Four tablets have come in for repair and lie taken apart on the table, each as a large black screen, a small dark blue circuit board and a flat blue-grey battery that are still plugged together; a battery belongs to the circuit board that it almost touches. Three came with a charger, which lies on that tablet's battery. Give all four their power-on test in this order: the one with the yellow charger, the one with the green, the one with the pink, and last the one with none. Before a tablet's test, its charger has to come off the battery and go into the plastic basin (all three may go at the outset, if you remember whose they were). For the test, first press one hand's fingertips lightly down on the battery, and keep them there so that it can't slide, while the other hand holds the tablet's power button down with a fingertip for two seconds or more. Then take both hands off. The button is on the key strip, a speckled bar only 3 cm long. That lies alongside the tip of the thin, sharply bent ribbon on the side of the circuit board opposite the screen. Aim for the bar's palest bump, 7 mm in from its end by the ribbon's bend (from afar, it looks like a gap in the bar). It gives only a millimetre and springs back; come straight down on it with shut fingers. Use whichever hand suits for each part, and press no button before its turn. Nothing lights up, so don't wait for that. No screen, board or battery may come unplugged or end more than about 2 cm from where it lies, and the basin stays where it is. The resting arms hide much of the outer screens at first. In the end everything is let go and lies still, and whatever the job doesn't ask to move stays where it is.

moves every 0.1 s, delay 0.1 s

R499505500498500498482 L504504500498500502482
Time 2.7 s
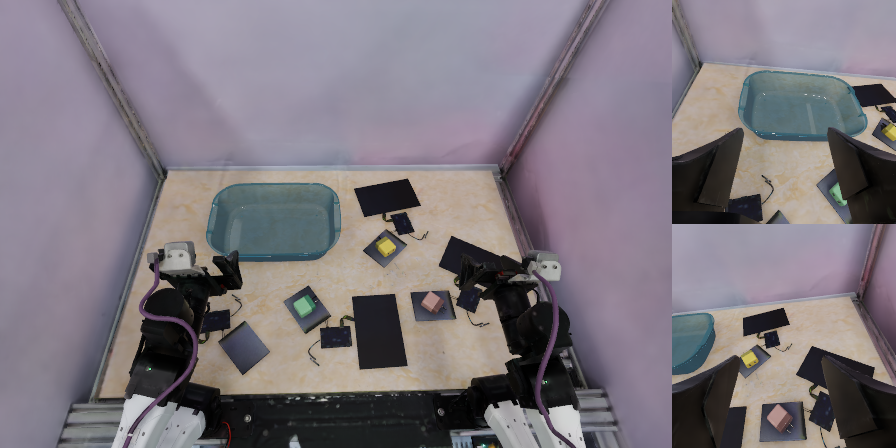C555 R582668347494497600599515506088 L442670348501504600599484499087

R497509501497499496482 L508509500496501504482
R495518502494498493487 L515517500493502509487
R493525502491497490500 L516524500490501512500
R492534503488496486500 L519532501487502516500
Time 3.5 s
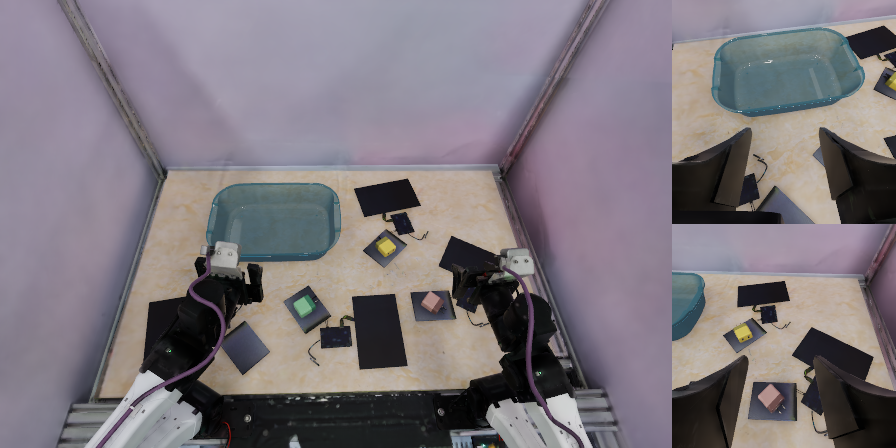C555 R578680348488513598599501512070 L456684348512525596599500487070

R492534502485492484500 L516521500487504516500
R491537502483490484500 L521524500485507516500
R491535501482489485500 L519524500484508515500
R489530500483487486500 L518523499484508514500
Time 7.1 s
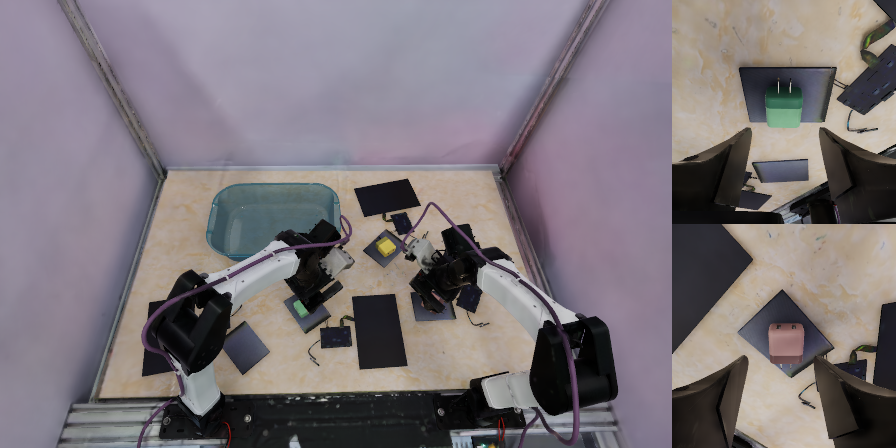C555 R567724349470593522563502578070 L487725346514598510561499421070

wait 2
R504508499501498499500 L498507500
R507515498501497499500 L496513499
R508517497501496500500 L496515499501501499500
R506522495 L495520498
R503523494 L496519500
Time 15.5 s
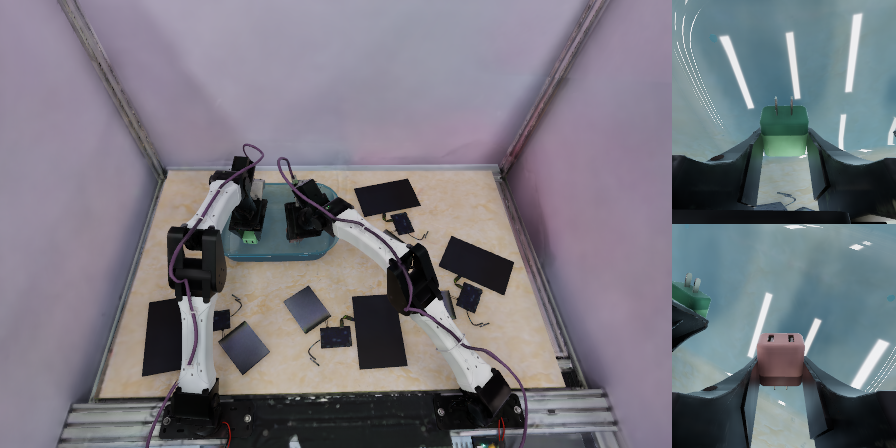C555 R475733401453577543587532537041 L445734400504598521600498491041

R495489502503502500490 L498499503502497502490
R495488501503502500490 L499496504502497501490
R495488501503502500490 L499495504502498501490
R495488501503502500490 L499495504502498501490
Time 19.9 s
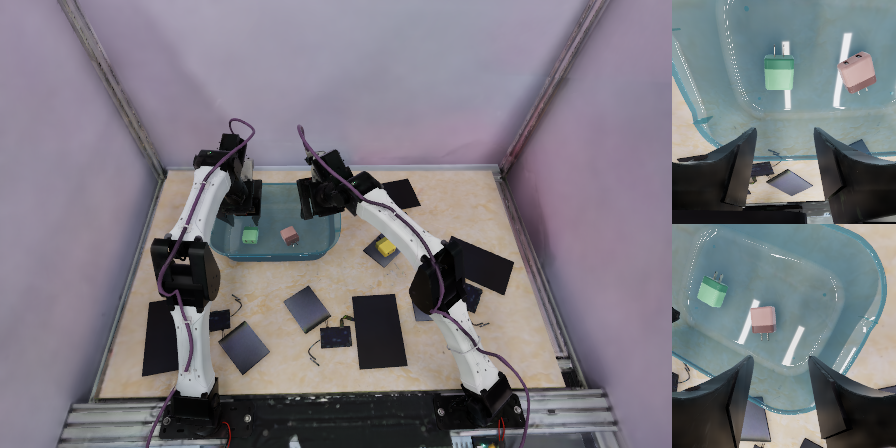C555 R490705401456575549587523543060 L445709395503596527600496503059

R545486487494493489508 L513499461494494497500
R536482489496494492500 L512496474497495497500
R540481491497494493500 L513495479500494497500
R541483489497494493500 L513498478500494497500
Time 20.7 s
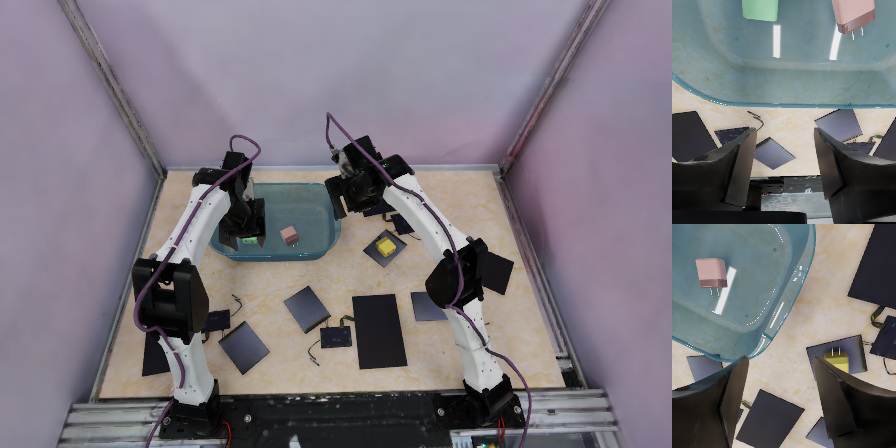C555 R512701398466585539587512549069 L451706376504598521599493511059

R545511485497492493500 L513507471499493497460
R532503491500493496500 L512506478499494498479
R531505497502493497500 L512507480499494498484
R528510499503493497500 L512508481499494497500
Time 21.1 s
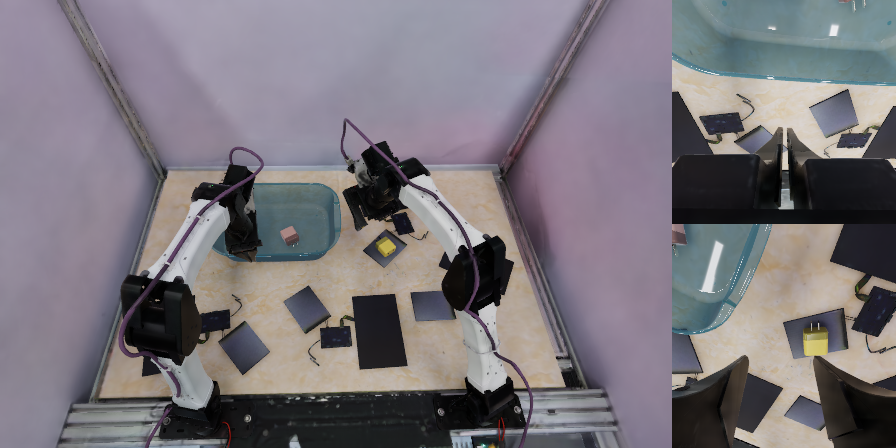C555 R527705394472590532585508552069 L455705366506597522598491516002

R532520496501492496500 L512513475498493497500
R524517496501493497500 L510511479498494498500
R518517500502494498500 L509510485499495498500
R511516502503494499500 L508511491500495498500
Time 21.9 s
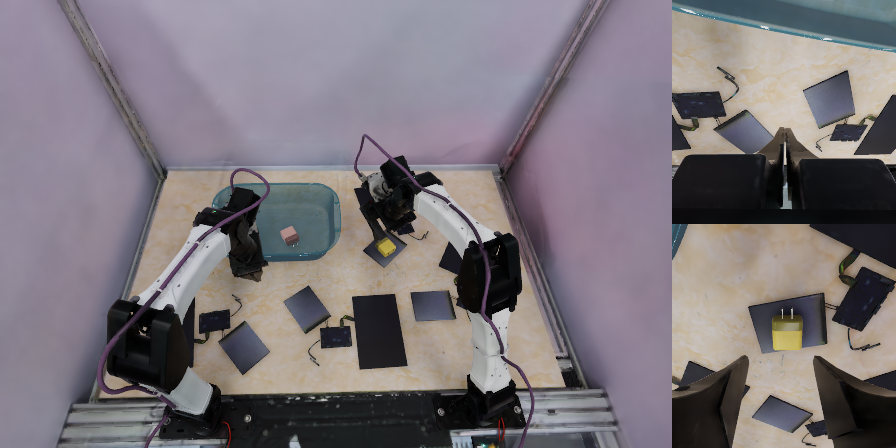C555 R540718392476593529580502559069 L459709354507597523596487523000

R503507501502497500500 L504512498498497499500
R502507500 L504512499498498500500
R501507499 L504512499
R501509498500498499500 L503512499498498500500
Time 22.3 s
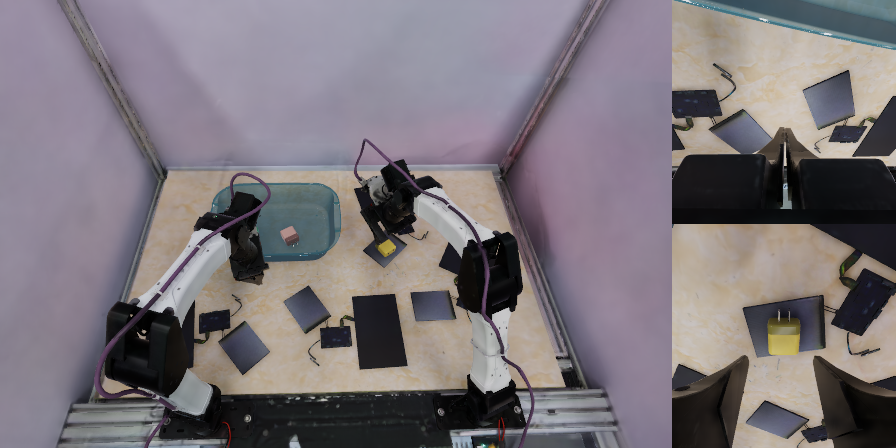C555 R540721393476593529579501561069 L459711353508597523596487525000

R501509498 L503511500
R501507498 L502510500
R501507498 L502507501
R501507497 L502506501
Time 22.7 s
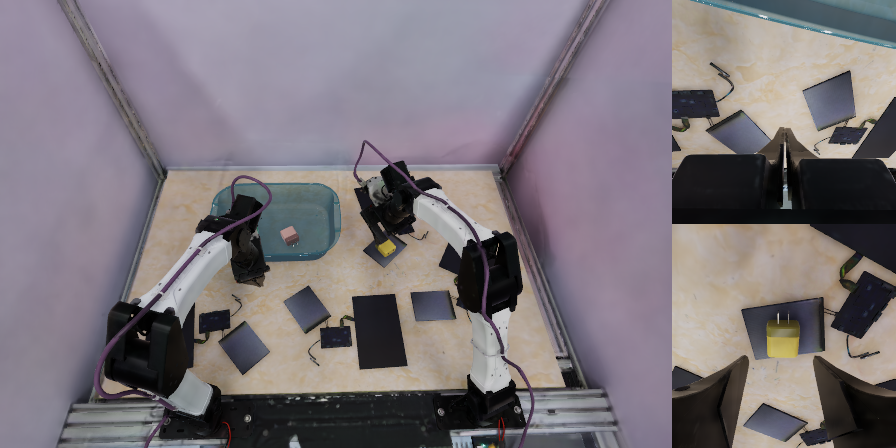C555 R540721393476592530578500562069 L460712353508597523596486526000

R502507496 L502506500
R502507496 L502506500
R502507496 L501506500
R502506497 L501506500
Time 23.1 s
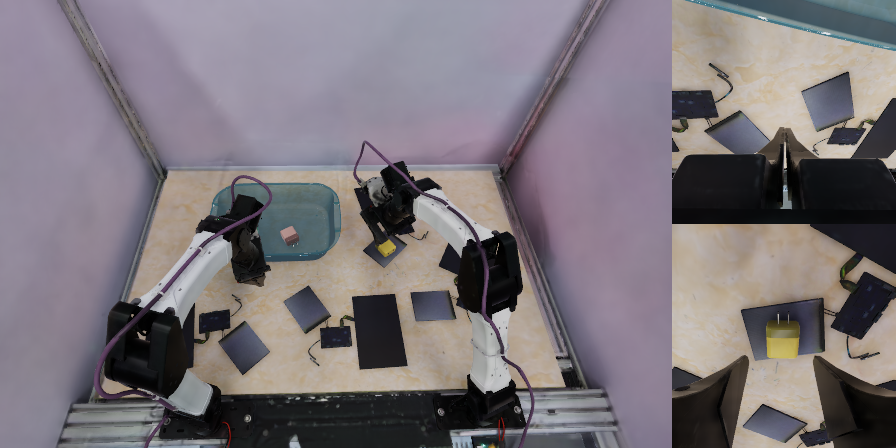C555 R540722393476593529578500562069 L460712353508597524595486527000

R501503499 L500506500
L500506500
L500505500
L500504500
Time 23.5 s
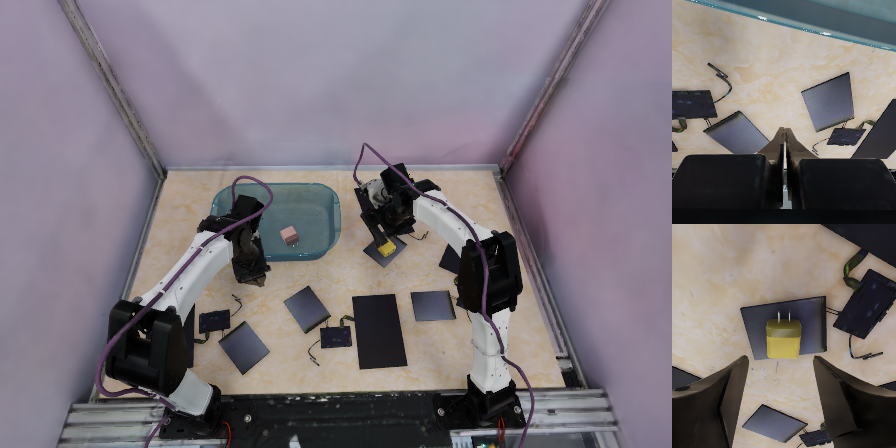C555 R541723393476593529578500562069 L460713353508597523595486527000

hold
hold
hold
R502510498500502500500
R504518496500504500500
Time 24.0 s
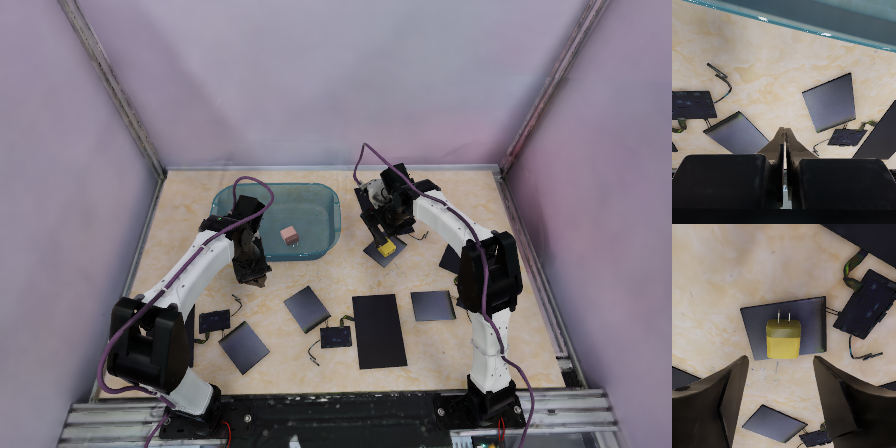C555 R541723393476593529578500563069 L460714353507597522595487527000

R504521495500505500500
R502516500501505501500
R500508506504504501500
R499505508504504501500
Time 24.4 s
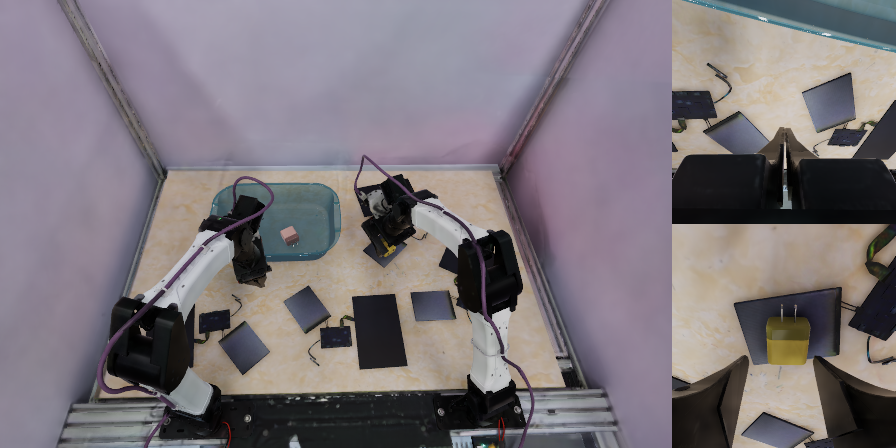C555 R542731390478594526579502561069 L460714353507597522595487527000

R500506506503503501500
R499506505502503501500
R499507504502503501500
R500507503
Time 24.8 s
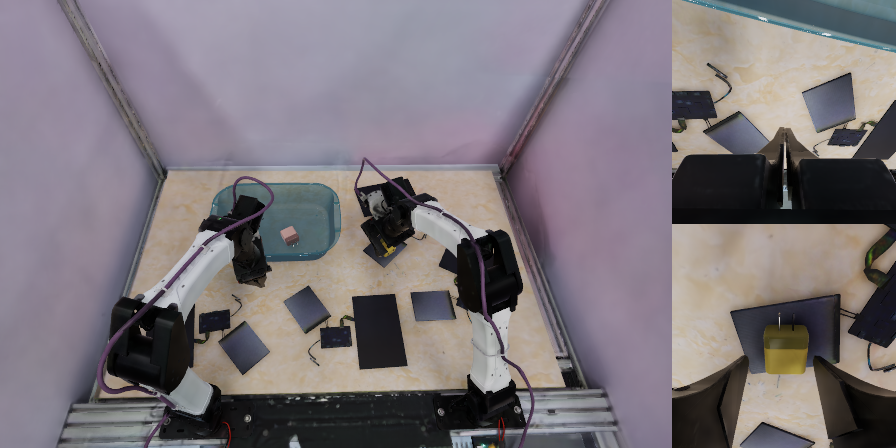C555 R542733391477593528579501561069 L460714353507597522595487527000

R501508502
R501507502
R500505503
R501504502
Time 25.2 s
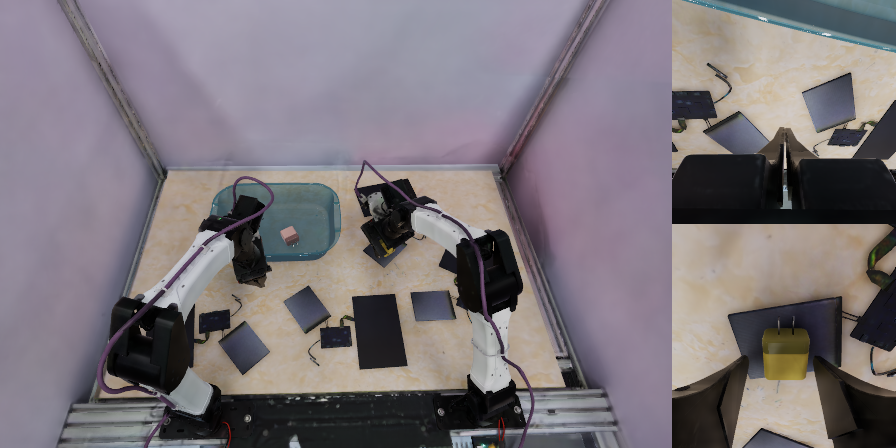C555 R542735391476593529579501561069 L460714353507597522595487527000

R501503502
R501504501
R501504501
R501504501
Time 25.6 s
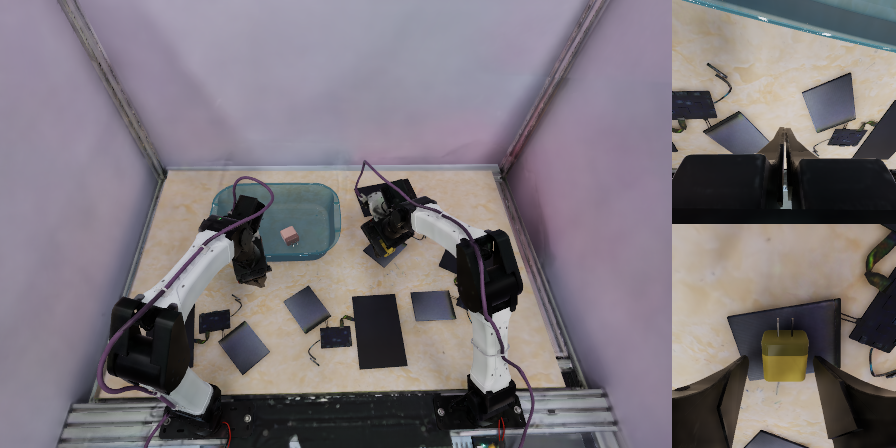C555 R541735391476592530579501561069 L460714353507597522595487527000

R501504500499502499460
R501504500499501499460
R501503500499501499460
R500503499499500499474
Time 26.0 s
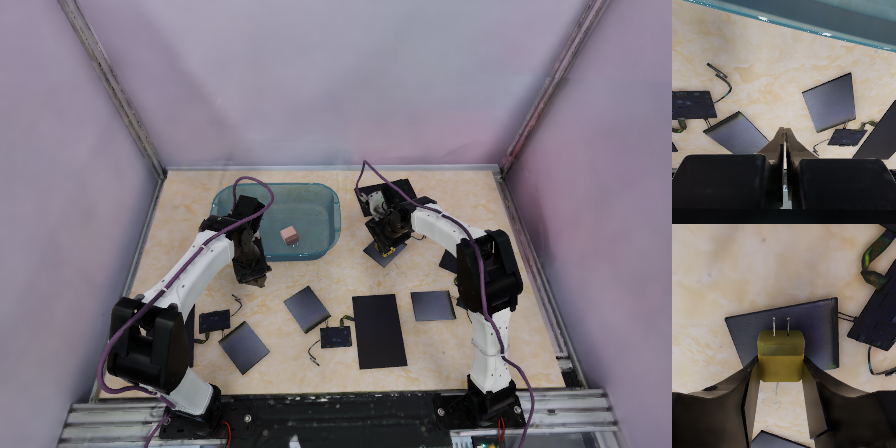C555 R542735392477592531581500559041 L460714353507597522595487527000

R499503499499500500474
R499503499499500500474
R499503499
R499503499
R499503499
R500503499
R500503500
R500503500
R500503500
R500503500
R500495500
R500486500500499500490
R499470500502496500490
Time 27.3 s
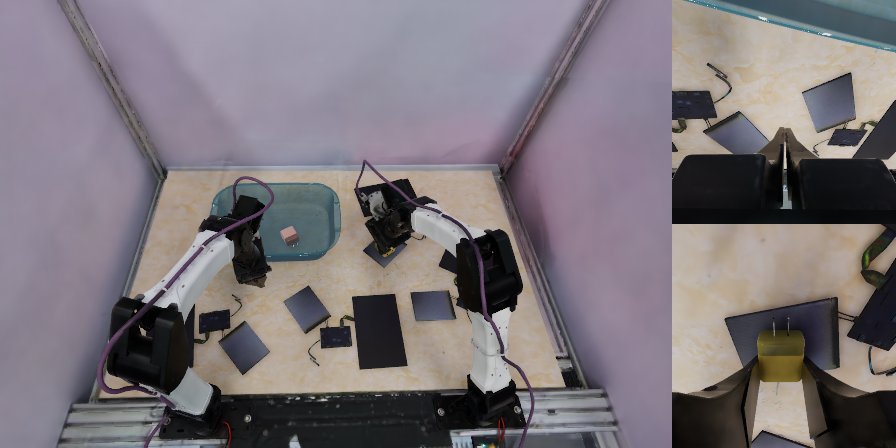C555 R542735392477592531581501559041 L460714353507597522595487527000

R498455500504494501490
R493434504508492501490
R489417508512489503490
R490425507512491503490
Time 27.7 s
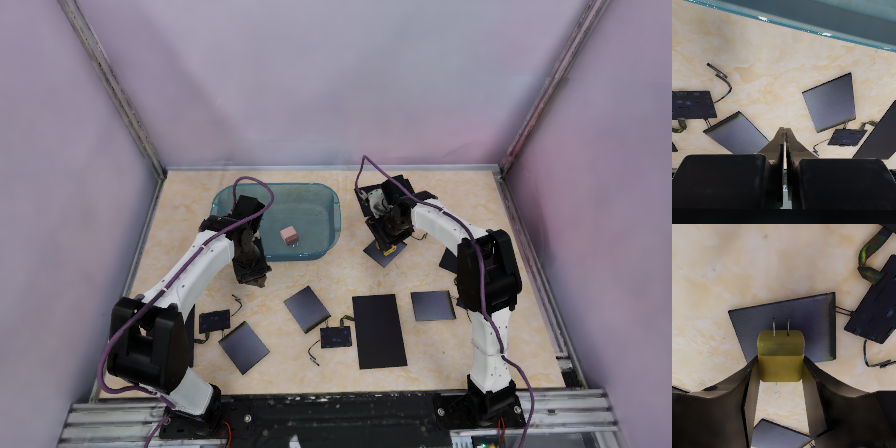C555 R542730392478593528580500560041 L460714353507597522595487527000

R479421507513489504490
R469422506513488503490
R457433509512487503490
R450449511512487503490
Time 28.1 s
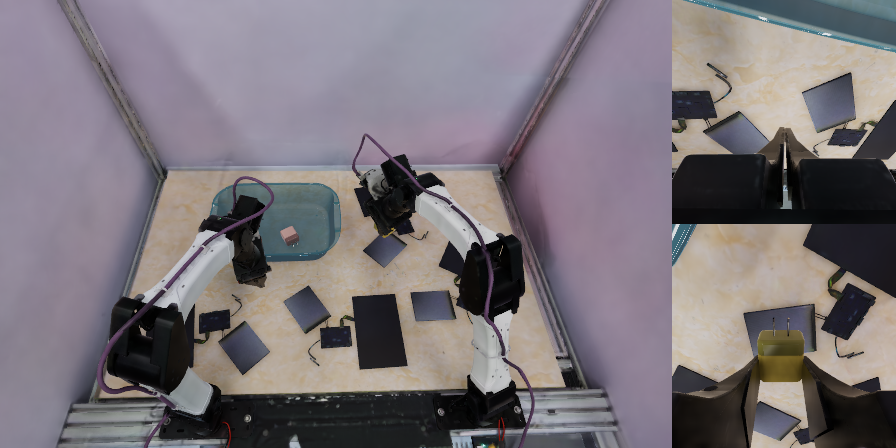C555 R537711396473589537576496565041 L460714353507597522595487527000

R453474509508488500490
R457493508505490498490
R457494511506491498490
R456488513509491500490
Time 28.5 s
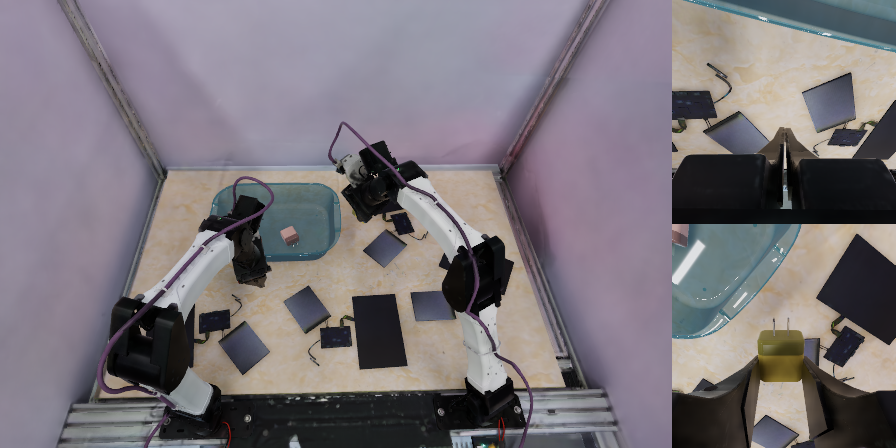C555 R522705401467586540569493572041 L460714353507597522595487527000

R454481516513491502490
R453479516516491503490
R455479516517492504490
R452479519520492506490
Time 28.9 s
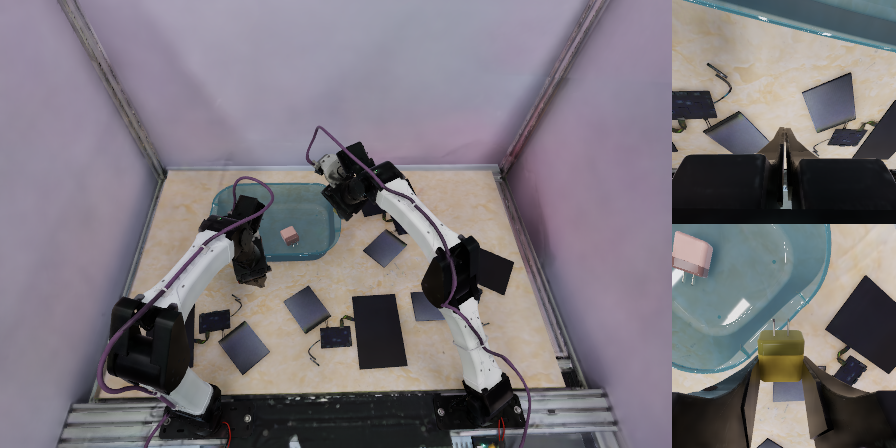C555 R509707404464583542564489576041 L460714353507597522595487527000

R450477524523493508490
R450474526524493509490
R451482526523493507490
R451491524520493505490
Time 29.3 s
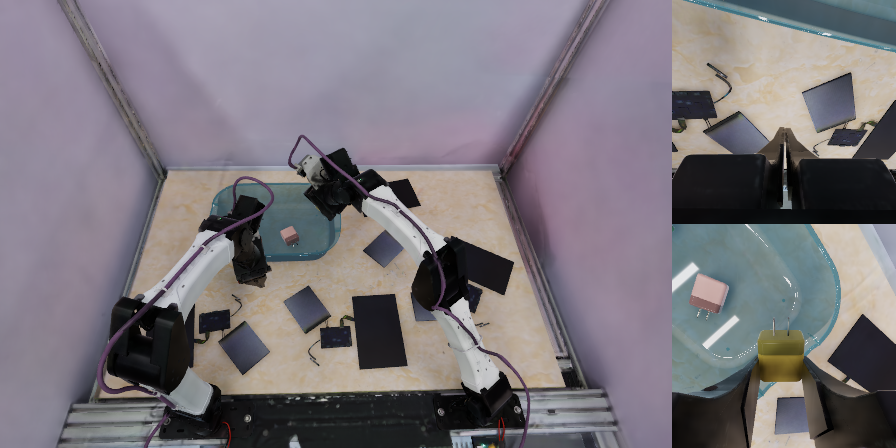C555 R497708408458576550560482578041 L460714353507597522595487527000

R453497524519493504490
R459502521517493503490
R467505517516493502490
R472503515515493502490
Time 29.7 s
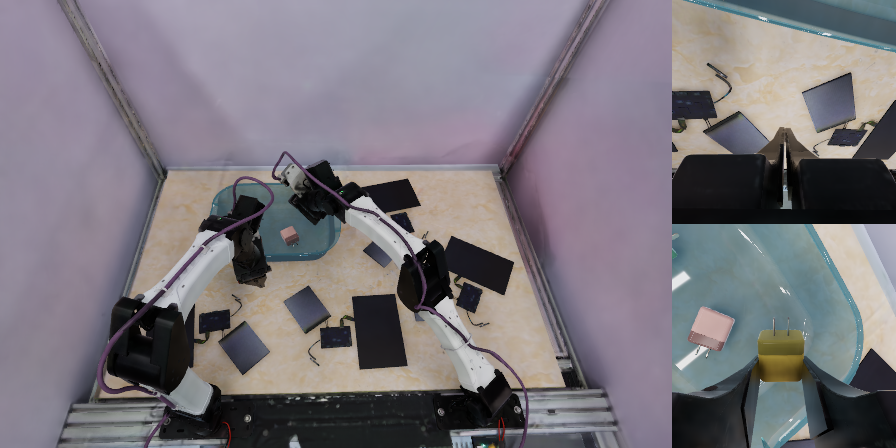C555 R487717412455572554556476579041 L460714353507597522595487527000

R478494513514495503490
R482499509511495501490
R486502506508495499490
R487503505507495498490
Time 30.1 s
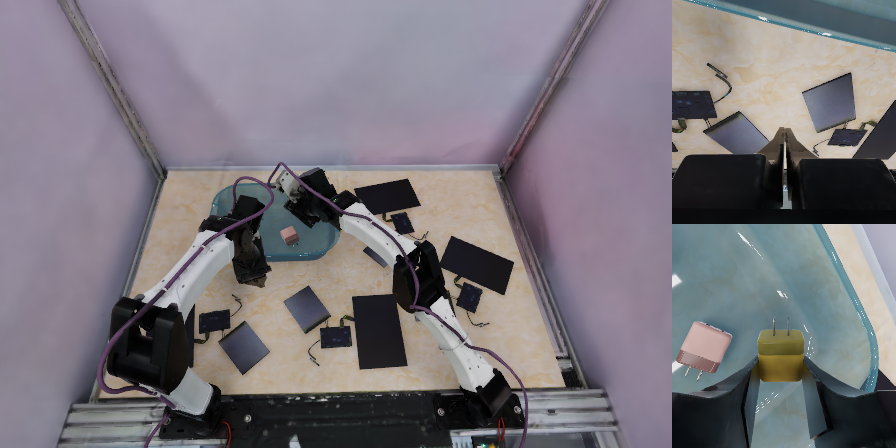C555 R483723415453568556553471579041 L460714353507597522595487527000

R488503503506495498490
R487495504507495500490
R486484505508496501490
R486479505508496502490
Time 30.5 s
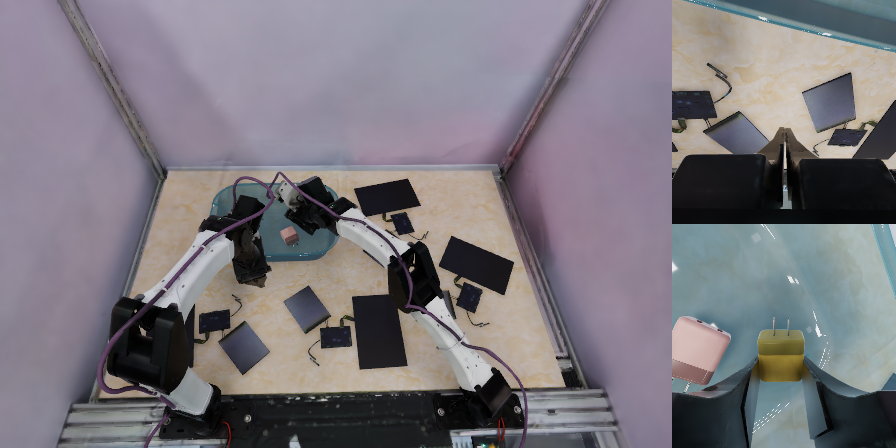C555 R483733415456572554549469581041 L460714353507597522595487527000

R486483504507497501490
R487485503506497501490
R487488503505497501490
R489489501504497500490
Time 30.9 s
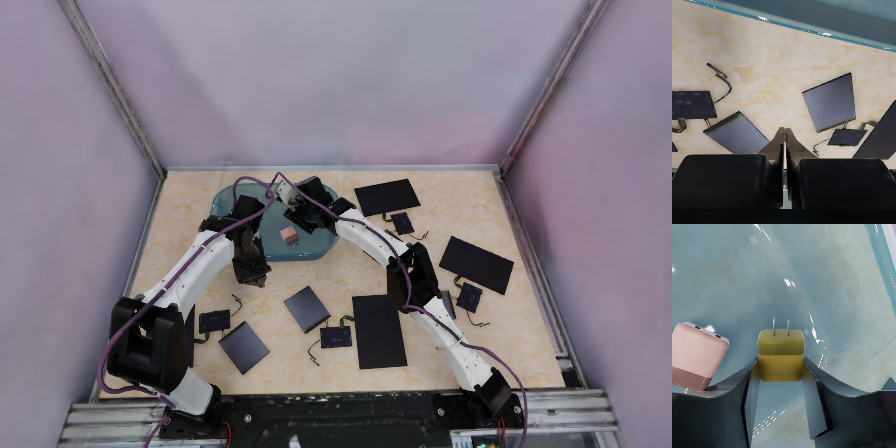C555 R482733416455570555549468581041 L460714353507597522595487527000

R490489499504497500490
R492489498503497500490
R493489497503497499490
R493489497503497499490
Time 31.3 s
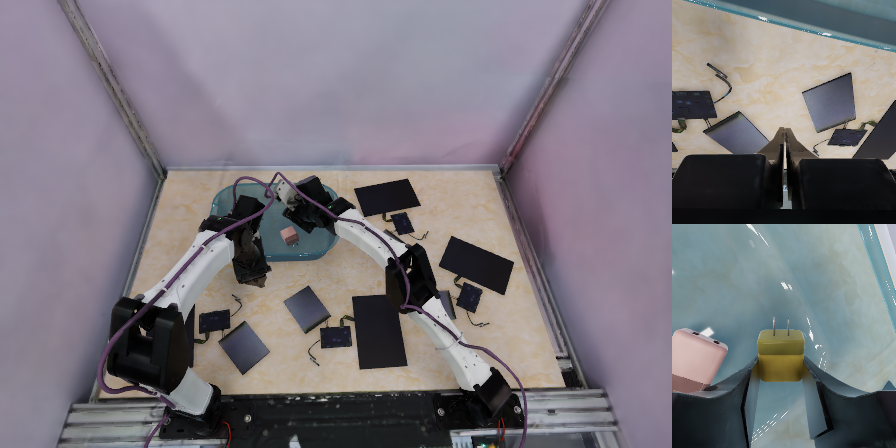C555 R482733417455570556549467581041 L460714353507597522595487527000

R493489497503497499490
R493490497503497500490
R494490497502498501490
R495490499
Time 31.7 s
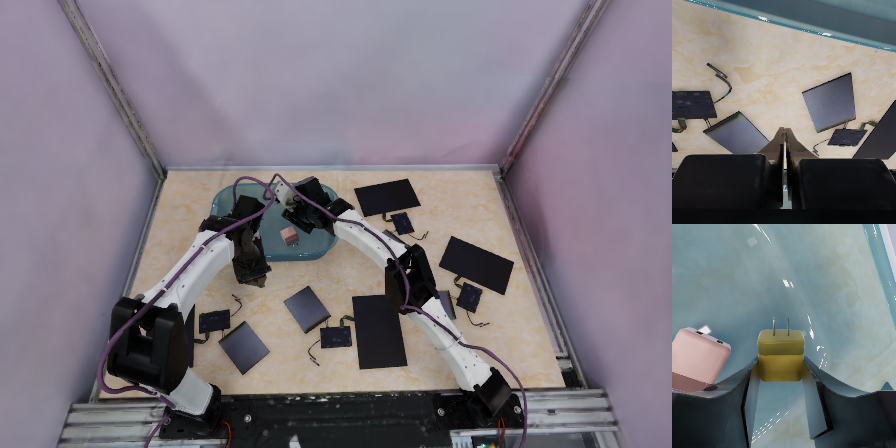C555 R481733416455570555547466581041 L460714353507597522595487527000

R498490501
R500491503
R501491503
R501491503
R501491503
R501491503
R501492503
R501491503
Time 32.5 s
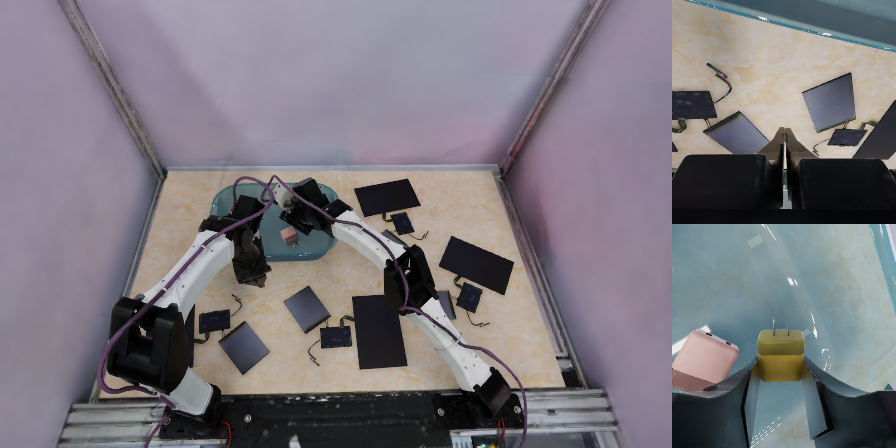C555 R480733415454570555546466582041 L460714353507597522595487527000

R501492503
R501492503
R501493503
R500495502
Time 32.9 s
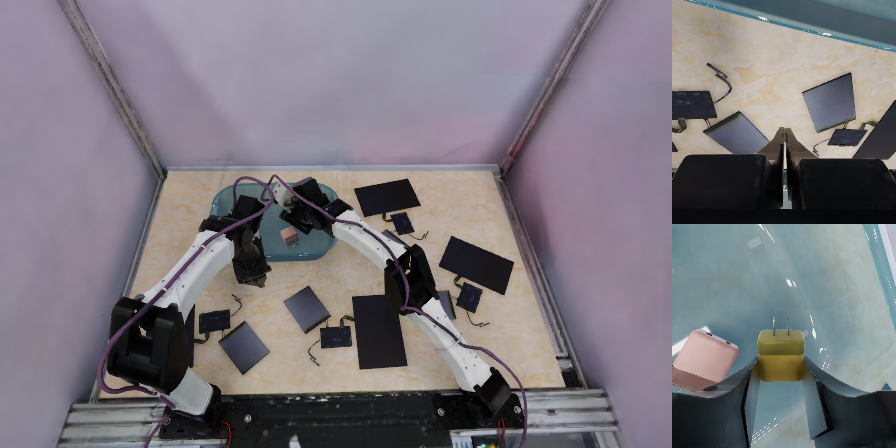C555 R480731415454569555546465582041 L460714353507597522595487527000

R500498501
hold
hold
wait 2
R500502500500500499519 L501497500501502499500
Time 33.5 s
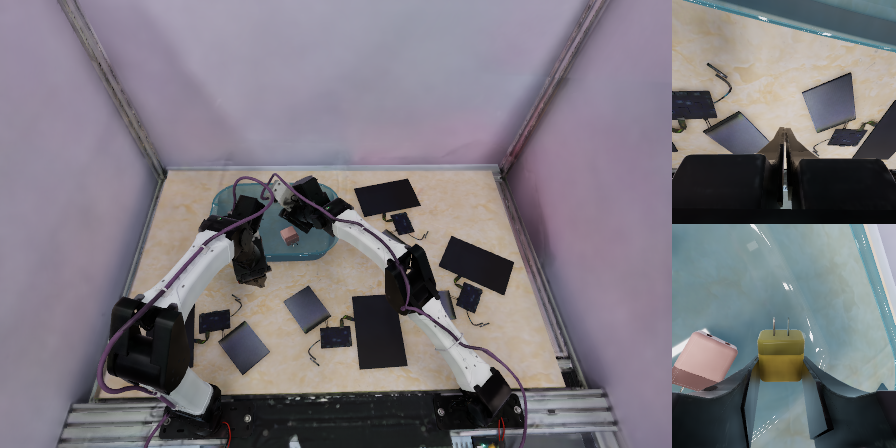C555 R479730415453568556546465581041 L460714353507597522595487527000

R500502500500500499519 L502493500501503499500
R500493500502500501517 L505490502502505498500
R500485501504500503500 L508486504503507497500
R501474500503503507500 L515483507504510496500
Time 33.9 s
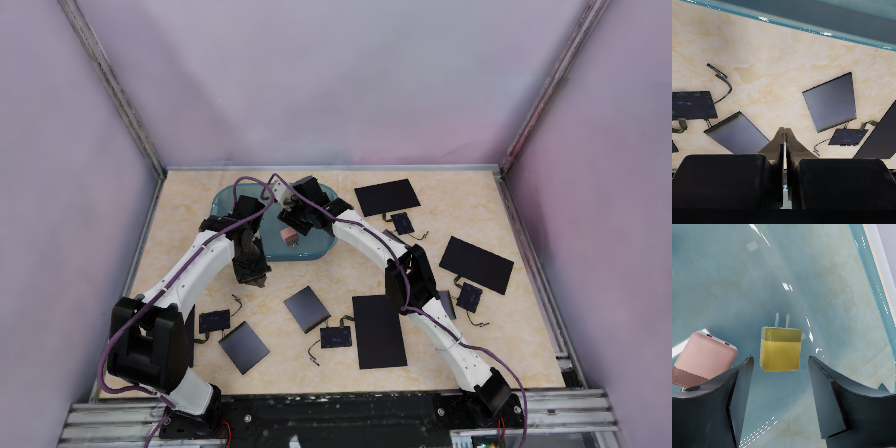C555 R480730415453568556546465581059 L460714353507597522596487526000

R499461502502506511500 L520480510506512495500
R500453503499510516500 L526481512506514495500
R503454502495514518500 L528485512506516494500
R511460500490517519500 L531488514507517494500
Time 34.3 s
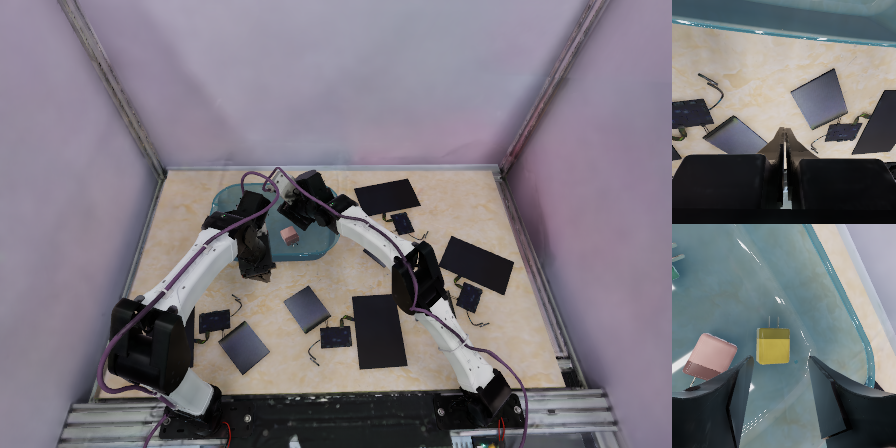C555 R480719415450563560553468578059 L465710355512596526597484516000

R518466498486518519500 L532490516507517494500
R526474495482518517500 L534491519508517494500
R531479491479518515500 L536490522509517493500
R535489488477517513500 L536490523510517492500
